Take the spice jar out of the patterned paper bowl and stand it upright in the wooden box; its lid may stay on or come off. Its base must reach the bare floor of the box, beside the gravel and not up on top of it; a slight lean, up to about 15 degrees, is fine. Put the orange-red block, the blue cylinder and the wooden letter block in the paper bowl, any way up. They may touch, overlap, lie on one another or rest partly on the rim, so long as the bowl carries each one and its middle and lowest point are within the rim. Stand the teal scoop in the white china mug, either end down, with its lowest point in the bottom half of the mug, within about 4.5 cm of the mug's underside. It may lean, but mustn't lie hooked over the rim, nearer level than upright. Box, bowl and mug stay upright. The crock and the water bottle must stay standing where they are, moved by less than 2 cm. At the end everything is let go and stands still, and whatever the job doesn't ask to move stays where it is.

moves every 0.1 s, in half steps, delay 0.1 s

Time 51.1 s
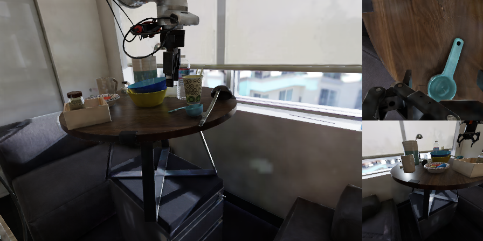C520 R494530409491599507519495598088e395448345

R606518512490536503500
R573514511491524501500
R545510510494516500500
R530508506494512498500
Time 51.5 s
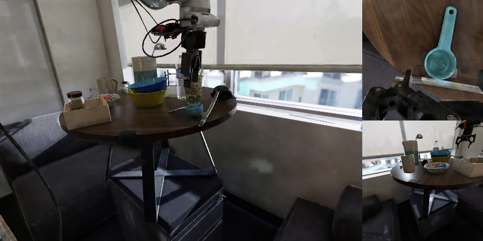C520 R507531409489599505532498595088e405455353

R520506505494510498500
R516508502496510499500
R515508499496510499500
R513510498496508499500
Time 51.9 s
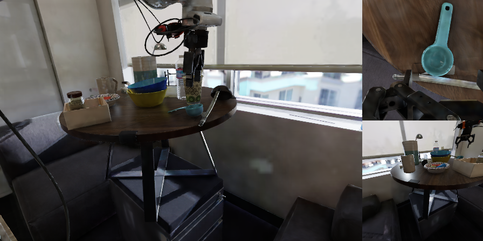C520 R509531410490599505534499594088e407456354

R509510499
R504506501
hold
hold
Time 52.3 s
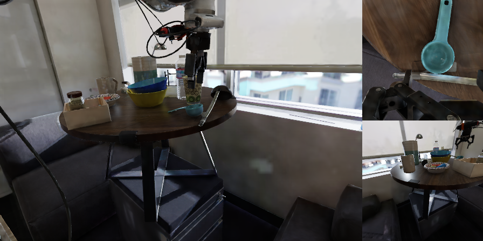C520 R510532410490599504537500593088e408457355

R497496501
hold
hold
R497500497
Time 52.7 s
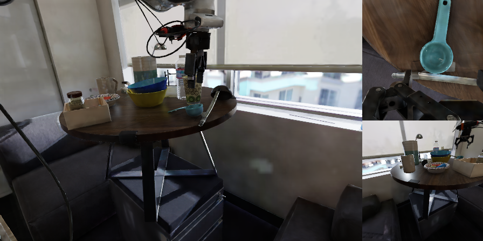C520 R510532410490599504537500593088e408457355

R497500497
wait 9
R497516497
R494530498
R494546498501502498500
R497554501
R497558503
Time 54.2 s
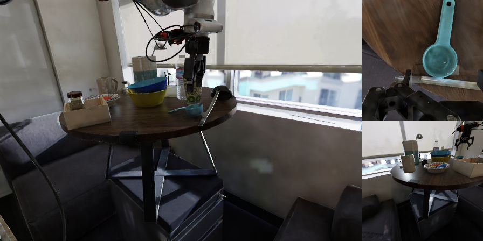C520 R509536410489599503537501593088e408457355

R497556503
R498554506
R500554506
R500552506
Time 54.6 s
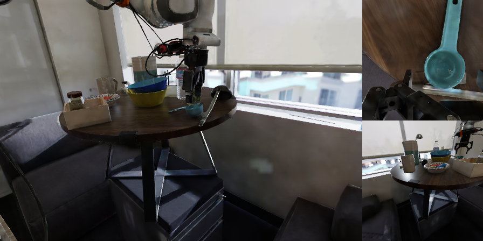C520 R508545409489599503538501593088e407457355

R502550507
R506536508
R507522511
R509510512
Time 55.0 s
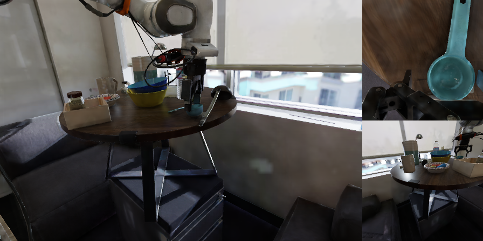C520 R507551409489599503538502593088e407457356

R511506512504500495500
R511504512504500495460
R511504510504500495460
R507504509503500497460
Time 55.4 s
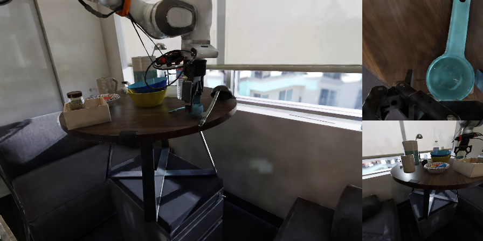C520 R508552409491600503538501593080e407457356

R504502508503500499460
R501502504502500501460
R501502504502500501460
R501502503502500501460
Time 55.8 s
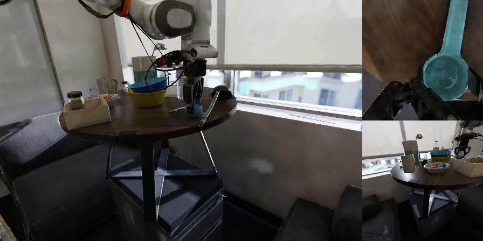C520 R508552410492600504538500593060e407457356

R501502503502500501460
hold
hold
hold
